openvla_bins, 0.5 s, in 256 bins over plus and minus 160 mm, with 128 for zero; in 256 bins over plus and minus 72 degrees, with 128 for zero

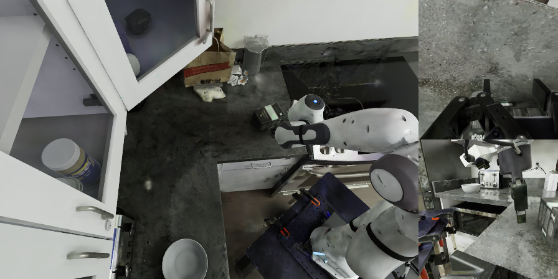R 341 -26 1115, -7 31 95, -93 32 -17, 56. Camera 1031, 0 -46 -89

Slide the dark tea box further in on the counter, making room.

128 128 129 128 128 128 162
